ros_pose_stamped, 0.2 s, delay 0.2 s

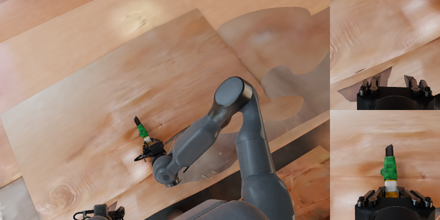R 405 -46 58, 57 2 -82, 4 -100 0, 26. L 205 208 72, 21 -8 -97, -35 -94 0, 56. Camera 167 -12 1210, 28 -14 -95, -45 -89 0
right_pose: {position: {x: 0.4054, y: -0.0457, z: 0.0576}, orientation: {x: -0.953, y: -0.020, z: -0.301, w: 0.007}}
right_gripper: {position: 0.0255}
left_pose: {position: {x: 0.2054, y: 0.2080, z: 0.0720}, orientation: {x: 0.978, y: -0.178, z: 0.111, w: 0.019}}
left_gripper: {position: 0.0557}

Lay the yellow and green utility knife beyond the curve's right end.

right_pose: {position: {x: 0.4123, y: -0.1159, z: 0.0643}, orientation: {x: -0.953, y: -0.017, z: -0.302, w: 0.005}}
right_gripper: {position: 0.0094}
left_pose: {position: {x: 0.2055, y: 0.2079, z: 0.0721}, orientation: {x: 0.978, y: -0.178, z: 0.111, w: 0.019}}
left_gripper: {position: 0.0565}
